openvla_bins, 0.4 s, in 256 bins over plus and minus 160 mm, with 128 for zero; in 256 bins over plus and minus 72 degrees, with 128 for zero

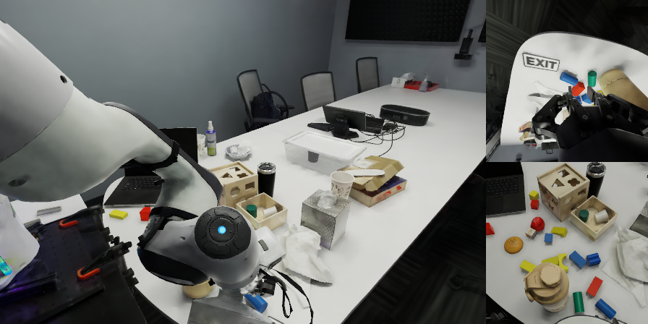R 4 288 616, 9 58 81, -96 -15 21, 42. Camera 630, -1 -90 -44

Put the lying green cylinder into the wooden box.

106 144 141 130 121 123 123
